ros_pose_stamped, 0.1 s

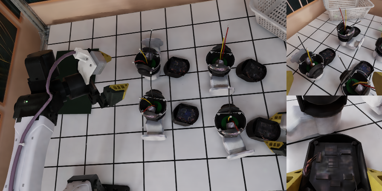R 217 -212 22, 24 88 -41, 97 -25 2, 60. L 302 207 261, 52 -74 -43, -81 -58 0, 91. Camera -10 -20 877, 36 22 -91, 8 -98 -20
right_pose: {position: {x: 0.2173, y: -0.2118, z: 0.0218}, orientation: {x: -0.661, y: -0.516, z: -0.436, w: 0.325}}
right_gripper: {position: 0.0603}
left_pose: {position: {x: 0.3016, y: 0.2071, z: 0.2609}, orientation: {x: 0.751, y: -0.388, z: 0.476, w: 0.245}}
left_gripper: {position: 0.0915}

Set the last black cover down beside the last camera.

right_pose: {position: {x: 0.2127, y: -0.2123, z: 0.0169}, orientation: {x: -0.669, y: -0.514, z: -0.425, w: 0.328}}
right_gripper: {position: 0.0423}
left_pose: {position: {x: 0.3016, y: 0.2071, z: 0.2609}, orientation: {x: 0.750, y: -0.388, z: 0.476, w: 0.245}}
left_gripper: {position: 0.0923}
